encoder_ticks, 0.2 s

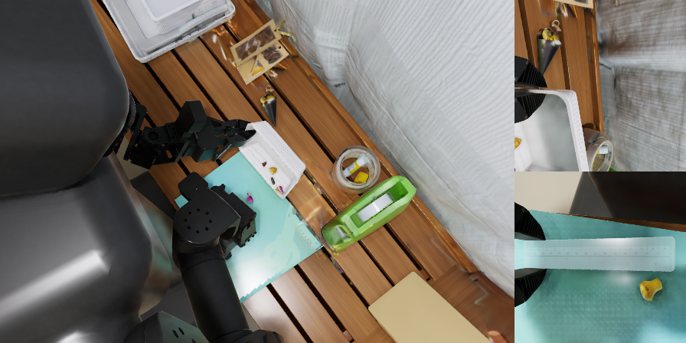R joints -14 -24 85 -96 61 63 78, 146 -102 24, -12 -17 -98, 95 27 -16, 30. L joints 14 28 -51 -84 25 -20 34, 300 95 87, 88 -17 -45, -15 -99 8, 3. Camera 149 -207 1104, 12 20 -97, 87 -49 0
1884,1772,3016,952,2739,2767,2937,30,2206,2363,1468,1094,2331,1817,2434,3

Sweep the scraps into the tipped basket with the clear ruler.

1884,1772,3016,952,2739,2767,2937,0,2205,2362,1470,1092,2331,1816,2434,0
